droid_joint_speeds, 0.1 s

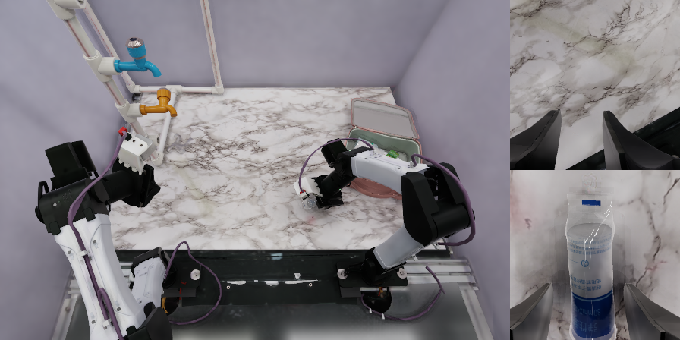R joints 18 95 51 -46 -24 -88, 234 -185 21, -14 40 -91, 96 29 -2, 54. L joints 25 48 68 -75 39 42, 181 298 264, 66 -37 -65, -49 -87 0, 32. Camera -110 44 852, 49 -1 -87, -1 -100 0

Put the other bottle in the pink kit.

[0.00, -0.03, -0.01, 0.00, 0.00, 0.00, 0.40, 0.00, 0.00, 0.00, 0.00, 0.00, 0.00, 0.65]
